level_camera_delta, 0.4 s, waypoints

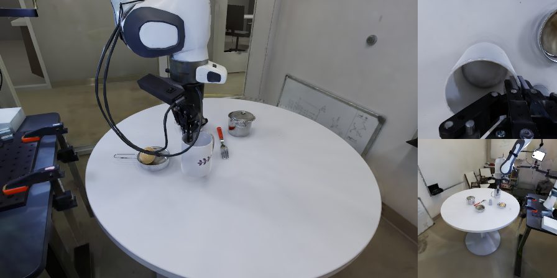R -42 336 537, -2 100 0, -68 -1 74, 5. Camera 455, 2 53 85, 100 -4 0

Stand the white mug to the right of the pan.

R442507452500498499495
